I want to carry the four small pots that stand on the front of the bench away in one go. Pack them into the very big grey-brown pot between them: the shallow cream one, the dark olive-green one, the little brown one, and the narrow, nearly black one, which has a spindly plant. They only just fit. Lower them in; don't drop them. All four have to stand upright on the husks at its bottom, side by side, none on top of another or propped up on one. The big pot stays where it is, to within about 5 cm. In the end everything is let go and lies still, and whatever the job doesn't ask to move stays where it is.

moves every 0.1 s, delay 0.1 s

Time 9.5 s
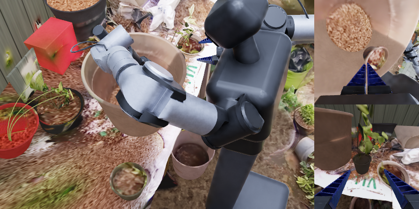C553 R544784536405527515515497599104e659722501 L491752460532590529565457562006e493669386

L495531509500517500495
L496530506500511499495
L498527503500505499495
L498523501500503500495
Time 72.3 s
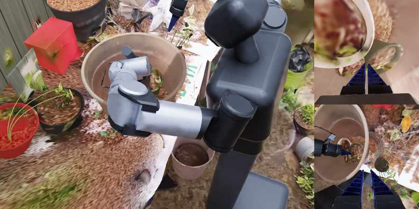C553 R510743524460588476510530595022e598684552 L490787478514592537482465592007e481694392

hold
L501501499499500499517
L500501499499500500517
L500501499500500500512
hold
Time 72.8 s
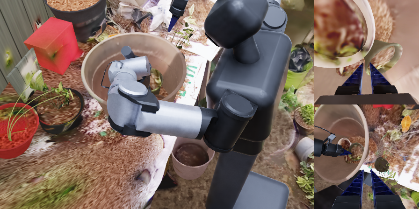C553 R510743524460588476510530595022e598684552 L491787478514592537482466592022e481694392

hold
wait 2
L498489497
L497477494
L499468492
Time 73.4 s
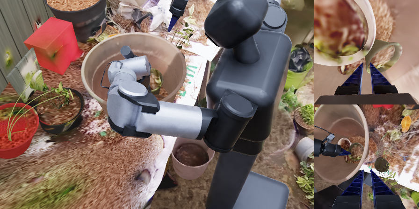C553 R510743524460588476510530595022e598684552 L490784476514592537481466592023e481693390

L502465490501501500500
L508460486503502499500
L513457483505503499500
L516455481505503498500
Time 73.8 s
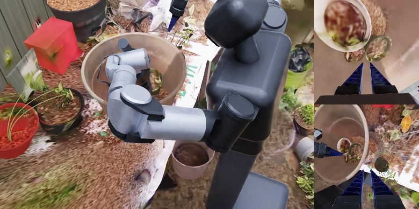C553 R510743524460588476510530595022e598684552 L492769471516591539482464591023e484686381

L518455480505503498500
L518456478505503499500
L519456476504502499500
L519459474502500499500
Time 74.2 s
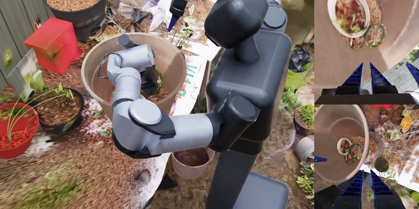C553 R510743524460588476510530595022e598684552 L499751462520587545484458589023e489681366

L519461472500499500500
L520464468497496500500
L520466466495494500500
L519469463493492501500
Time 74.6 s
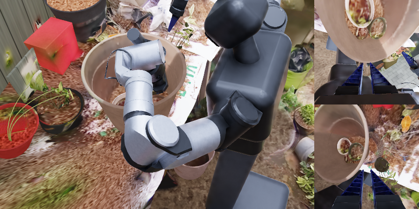C553 R510743524460588476510530595022e598684552 L507735449519588544479460589023e498677354

L519472461491491501500
L520473460490490501500
L519473460490490501500
L510484478495495501500
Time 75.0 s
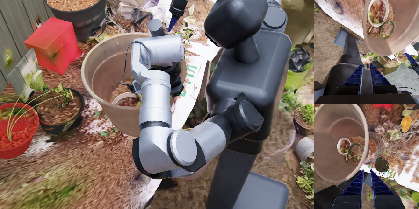C553 R510743524460588476510530595022e598684552 L514724435515593535466472590023e505675347

L501495496
hold
hold
R500503502501506500500
R500506504502513499500
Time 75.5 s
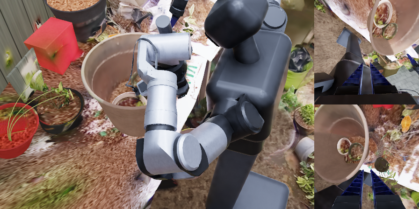C553 R510743524459588477512530595022e599684552 L517720429513594531463476590023e507675345

R500509503502516498500
R500509503502518497500
R501510503502518497500
R501510503501517497500
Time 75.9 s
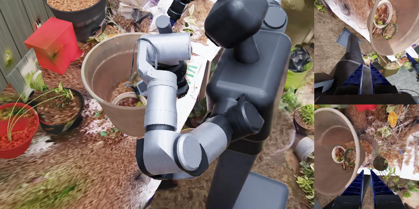C553 R510747526458590490537527589022e598683552 L517720429513594531463475590023e507675345

R501510503501517496500
R501509503502518496500
R500509503501518497500
R500510503501517497500
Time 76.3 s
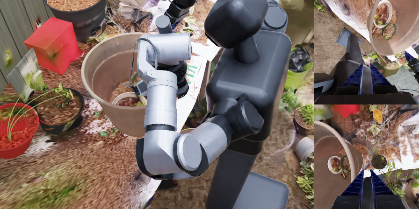C553 R510750528461592503561524575022e595683552 L517720429513594531463475589023e507675345

R501510504501517496500
R501509503500517496500
R501509504500518497500
R500509505500519497500
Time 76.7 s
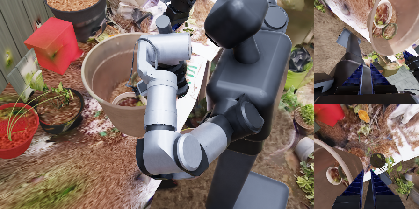C553 R510754530468594513580520556022e589682551 L517720429513594531463475589023e507675345

R500509504499519496505
R500509504499518497505
R501508503499518497500
R502508502498518497500
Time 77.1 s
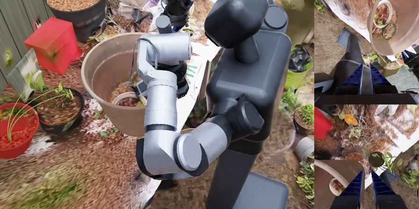C553 R511758531477595519594517531026e583681551 L517720429513594531463475589023e507675345

R502508501497519498500
R503509501497519498500
R504509500497518498500
R504508499497518498500
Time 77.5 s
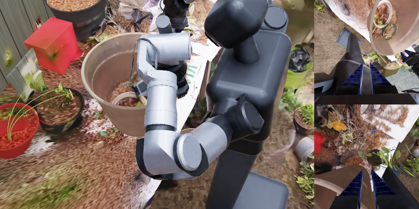C553 R511761531485597521599515503027e579681550 L517720429513594531463475589023e507675345

R504508498496519499500
R504507497496519500500
R505507496496518500500e500497498
R505507495496518500500
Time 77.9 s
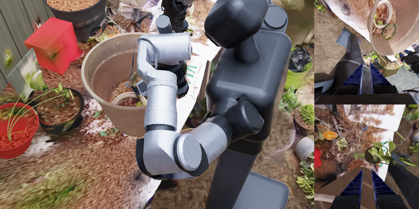C553 R513764531491598519596514474027e578682550 L517720429513594531463475589023e507675345

R505506495496518502500
R505507493496518502500
R506507494496518502500
R507507493496518503500
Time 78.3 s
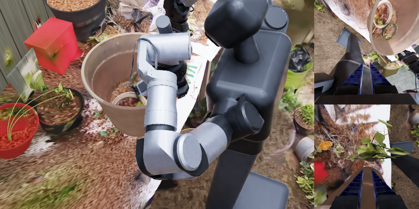C553 R515766528493599515584514448027e579681550 L517720429513594531463475589023e507675345

R507506494497518504500
R507506493497517503500
R507506493497517503500
R506506493498518504500
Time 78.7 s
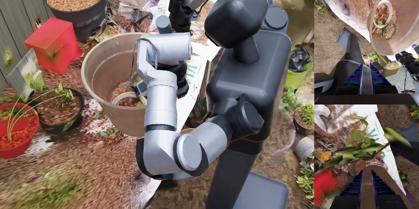C553 R517769525491599512566515426027e582682551 L517720429513594531463475589023e507675345

R506507493498518504500
R506506493498517504500
R507506493499517505500
R507506493499517505500
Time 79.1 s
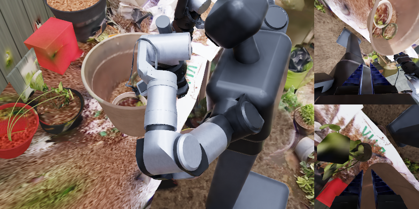C553 R519771523488599512541516410027e584682551 L517720429513594531463475589023e507675345

R506509494499514504500
R504513495499512503500
R505515495499512502500
R503509497500506501500
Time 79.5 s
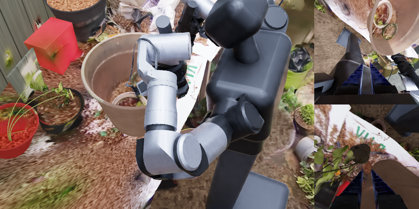C553 R521775521484598514519517403027e584683551 L517720429513594531463475589023e507675345

R502508499
R500510500500501500500
R501512499
R500510499
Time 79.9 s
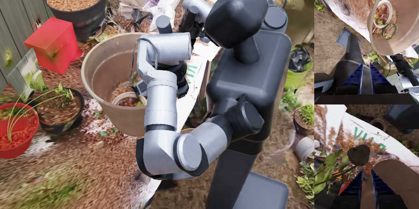C553 R521778521484598515515517403027e583684551 L517720429513594531463475589023e507675345

R501509500500501500500
R500509501
R501508500
R501507500
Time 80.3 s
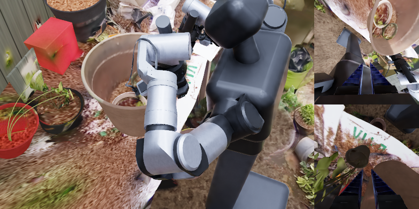C553 R521782521484598515514517403027e581685552 L517720429513594531463475589023e507675345

R500506500500501500500
R500506500
R500506500
R500506500
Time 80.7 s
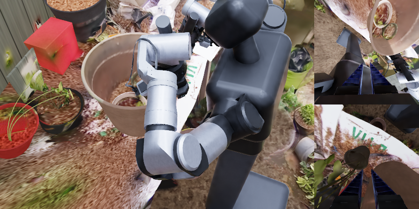C553 R521784521484598515514517402027e580686552 L517720429513594531463475589023e507675345

R500505500500501500500
R500505500
R500506500
R500506500500501500500
